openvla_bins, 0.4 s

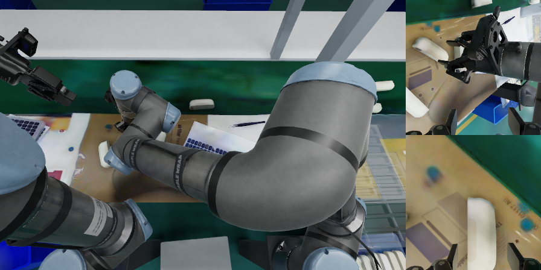R -264 -39 803, -22 29 93, 73 -58 35, 58. L -381 -101 583, 68 48 56, 69 -14 -71, 62. Camera 774, 0 -43 -90

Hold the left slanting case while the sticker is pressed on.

128 127 127 128 128 128 170 128 128 128 128 128 128 181
